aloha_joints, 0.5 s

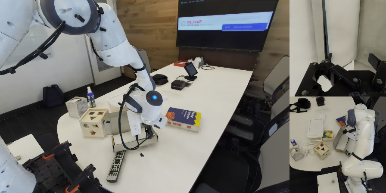R joints -16 46 5 -114 73 155 -48, 583 -69 94, 29 40 -87, 50 71 50, 88. Camera 81 -495 648, 68 57 -45, 63 -78 -3
[-0.276, 0.800, 0.080, -1.986, 1.274, 2.707, -0.834, 1.00]

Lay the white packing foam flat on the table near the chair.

[0.060, 0.810, -0.166, -1.985, 0.915, 2.773, -0.316, 1.00]
